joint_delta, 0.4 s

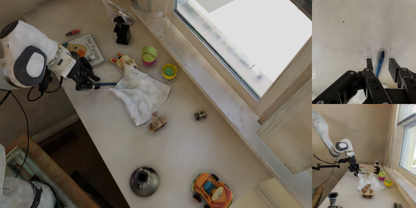R joints -43 -27 68 -154 -5 154 75, 448 100 24, 34 -35 -87, 71 70 0, 31. Camera 234 -392 812, 33 30 -90, 65 -76 -1

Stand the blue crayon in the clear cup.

R479507519505473507536501
